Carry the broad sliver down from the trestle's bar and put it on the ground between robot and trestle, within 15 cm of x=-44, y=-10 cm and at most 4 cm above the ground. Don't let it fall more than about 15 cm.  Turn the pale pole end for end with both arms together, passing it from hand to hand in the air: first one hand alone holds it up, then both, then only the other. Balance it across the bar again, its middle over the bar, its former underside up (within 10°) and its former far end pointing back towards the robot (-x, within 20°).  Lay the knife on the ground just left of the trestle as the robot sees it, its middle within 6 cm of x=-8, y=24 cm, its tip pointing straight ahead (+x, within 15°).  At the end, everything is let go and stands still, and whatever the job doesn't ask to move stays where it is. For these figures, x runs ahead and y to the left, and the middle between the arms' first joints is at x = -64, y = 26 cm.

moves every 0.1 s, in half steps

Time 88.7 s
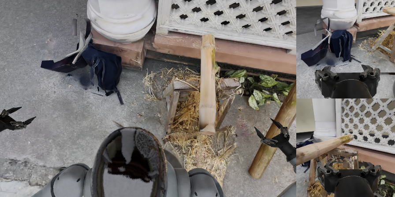C568 R642725311460525588591498542097e604721189 L353730326542560568585500448097e369699199

R483500514496496496460
R468500525493492493460
R449498537491486491460e530452495
R443500541489484489460e538438497
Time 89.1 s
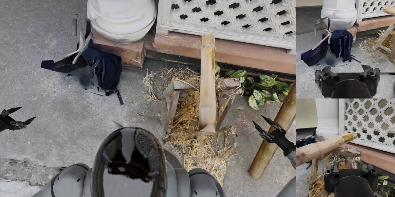C568 R636725316456531584588496547049e607716189 L353730326542560568585500448097e369699199

R440500544487480487471
R440494546489480487484
R442492545489480487495
R442490543487478487500e549438532
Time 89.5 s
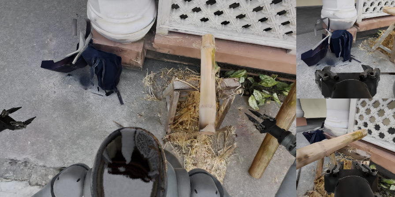C568 R625724325449542575580493559027e615707194 L353730326542560568585500448097e369699199

R442488543487478485500e550430538
R442484543488478483500
R444480543488478483500
R444480543486478483500
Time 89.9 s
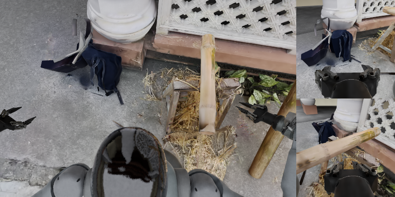C568 R614722333444555562570491571027e624696204 L353730326542560568585500448097e369699199

R442480543486478483500
R441482541488478483500e537440573
R443484541486478483500e531440576
R444482543486480481500
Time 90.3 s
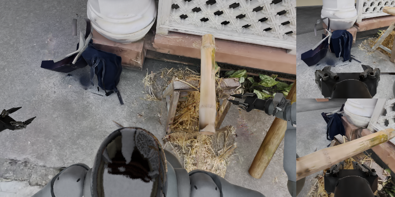C568 R603719341443567547558492581027e631685219 L353730326542560568585500448097e369699199

R444484545486482479500
R442488543486484479500
R442490543486486479500
R441494541484488479500
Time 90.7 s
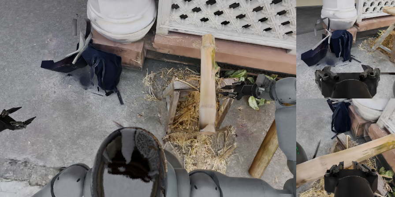C568 R592717350450580534548493587027e634676237 L353730326542560568585500448097e369699199

R441498541484490479500
R439500542484490479500
R441506541484494477500
R441510541486496477500
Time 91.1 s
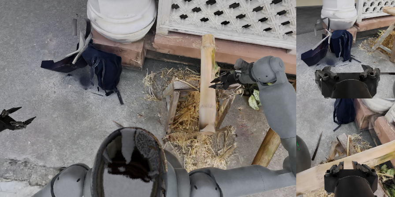C568 R580718358462590522544496590027e631664256 L353730326542560568585500448097e369699199

R441514537486498477500
R449524533482500474500e421324579
R460538530479504468500e393326588
R468536529483504467500
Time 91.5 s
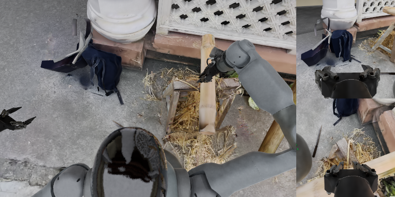C568 R567721366476596513544499590027e616636272 L353730326542560568585500448097e369699199

R484522518490502479500
R484514518493502485500e428444545
R480514520493504487500e418444548
R482514520493502485500
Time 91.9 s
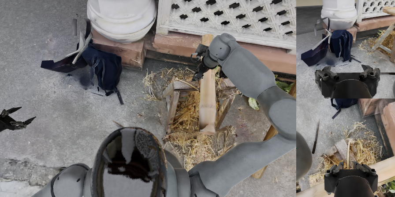C568 R562724369487599507546500589027e600623282 L353730326542560568585500448097e369699199

R487512515495502486500
R485510511495504490500e438472530
R489508511495502492500e440472525
R497506512497502490500
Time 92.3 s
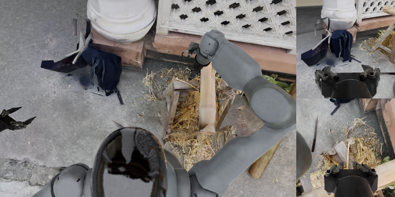C568 R559726371493600504547500588027e589619288 L353730326542560568585500448097e369699199

R495504510497502492500
R491506507497502494500e449482517
R489506507498502496500e441478515
R501504508497500492500
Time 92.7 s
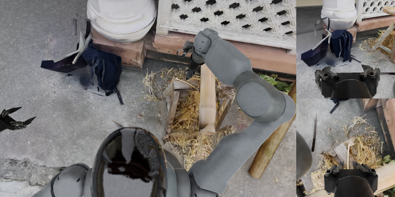C568 R557728372496600501548500588027e581616292 L353730326542560568585500448097e369699199

R503500506
hold
hold
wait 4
R508514495500504500500
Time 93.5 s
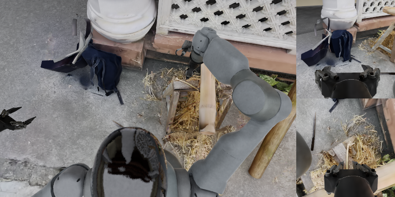C568 R557728373498600501548500588027e579616292 L353730326542560568585500448097e369699199

R513528491500506500500
R516542482500508502500
R516546480500508502500e486494501
R509532485e464484503
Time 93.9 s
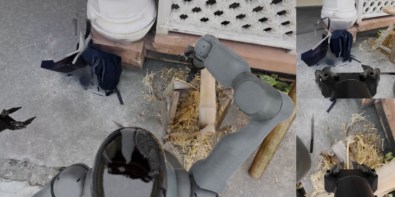C568 R560735371496600502553500585027e580616293 L353730326542560568585500448097e369699199

R513526491
R506526495
R501528494e473496510
R500524496e463494511
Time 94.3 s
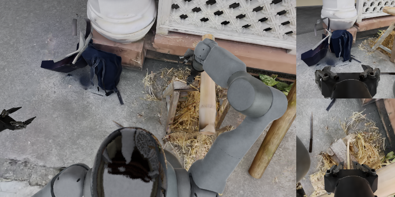C568 R561740370497600502553500585027e575615294 L353730326542560568585500448097e369699199

R508520497
R502516496
R498514496
R498512498e479498508
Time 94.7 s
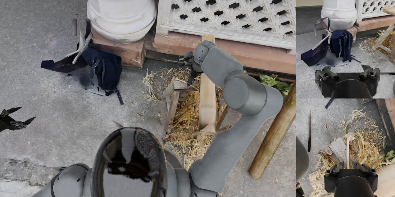C568 R561743370497600502553500585027e573615296 L353730326542560568585500448097e369699199

R498512498e475496508
R504510498
R500510498
R498512498
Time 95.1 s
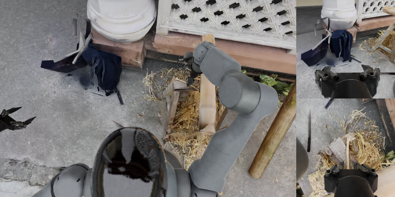C568 R561744371498600502553499585026e570615296 L353730326542560568585500448097e369699199

R498512496
R498510496
R497510494
R497510494
R497510494
R497510494
R497510494
R497510494
R497510494
R497510494
R497510494
R497510494
R497510494
R497510494498502500475
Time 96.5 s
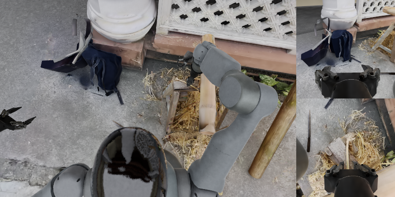C568 R561744371498600503553499585020e570615296 L353730326542560568585500448097e369699199

R497510494498502500475
R497510492498500500485
R497506492498500500495
R497506492498500500495
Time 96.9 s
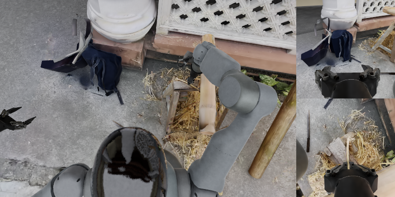C568 R561744371498600503554499584006e570615296 L353730326542560568585500448097e369699199

R497506492498500500495
R497506492
R497506492
R497506492
R497506492
R497506492
R497506492
R497506492
R497506492
R497506492
R497506492
R497506492
R497506492
R497506492
R485486485
R474468476498498502495
R459470468502494502495
R450484460504494500495
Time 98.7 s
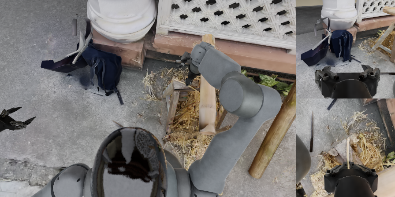C568 R556740366498600503552499585006e569611292 L353730326542560568585500448097e369699199

R447504445504494500495
R451514444504496502495
R456522440504496502495
R461526441504496502495e494482476
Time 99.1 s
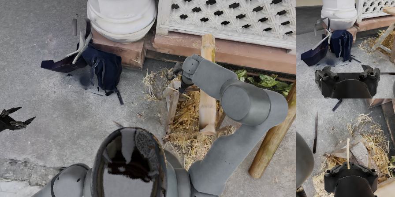C568 R547744355497600507550496587006e568607287 L353730326542560568585500448097e369699199

R462530439504496504495e496486480
R470532438506496501495
R472534436506498501495
R474536436504498502495
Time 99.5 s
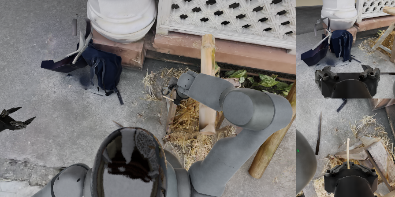C568 R542751344496599511549492587006e568605284 L353730326542560568585500448097e369699199

R480538438504498502495
R483538439506500503495
R488540439506500503495e532512501
R492542436504500504495e537518509
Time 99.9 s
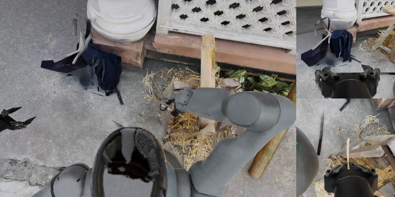C568 R540759333495598517549488587006e572607285 L353730326542560568585500448097e369699199

R492544436504502504495
R496544438506502503495
R504546437506502503495e540532521
R510548437504502502495e544540524
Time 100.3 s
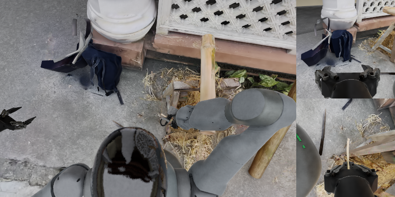C568 R540769321493597522550484585006e578612289 L353730326542560568585500448097e369699199

R511546441504504504495
R515546444504504504495
R523548444504504504495
R525548446504504504495
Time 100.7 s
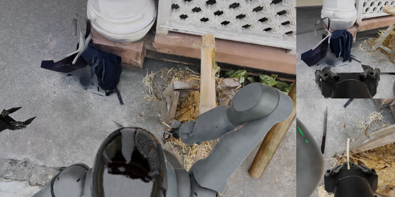C568 R543778311491596527552481583006e584622296 L353730326542560568585500448097e369699199

R529548445502506502495
R532548449502506502495
R534548453504506502495
R538548454504506502495e542576522
